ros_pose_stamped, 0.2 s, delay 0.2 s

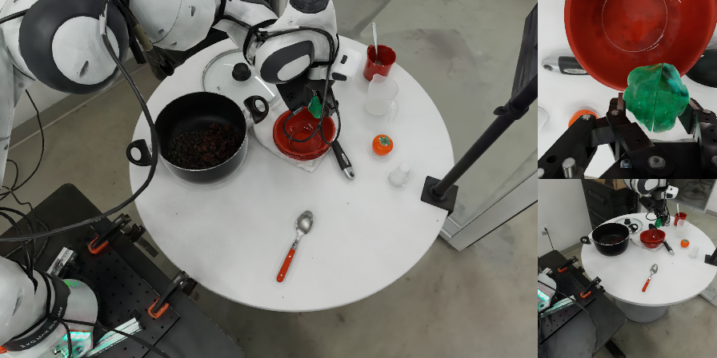R 737 -83 152, 17 -11 -98, 45 89 -2, 51. Camera 189 -379 956, 34 30 -89, 65 -76 0
pose: {position: {x: 0.7372, y: -0.0831, z: 0.1522}, orientation: {x: 0.231, y: 0.968, z: -0.031, w: 0.097}}
gripper: {position: 0.0506}

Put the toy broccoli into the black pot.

pose: {position: {x: 0.6916, y: -0.0475, z: 0.1640}, orientation: {x: 0.209, y: 0.974, z: -0.027, w: 0.085}}
gripper: {position: 0.0105}
